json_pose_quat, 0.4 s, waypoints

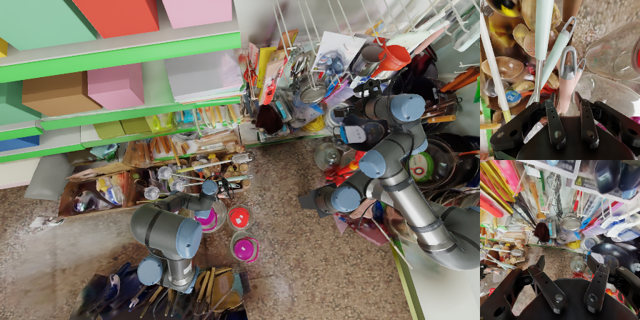R 376 -540 817, 44 -2 -90, -2 -100 1, 88. L 269 135 283, -1 3 -100, -100 -2 1, 45. Camera 144 12 1637, 20 -7 -98, -32 -95 0
{"right": {"position": [0.376, -0.540, 0.817], "rotation": [0.009, 0.974, -0.006, 0.228], "gripper": 0.088}, "left": {"position": [0.269, 0.135, 0.283], "rotation": [0.006, -0.715, 0.699, 0.013], "gripper": 0.045}}

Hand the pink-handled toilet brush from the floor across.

{"left": {"position": [0.270, 0.135, 0.269], "gripper": 0.004}}
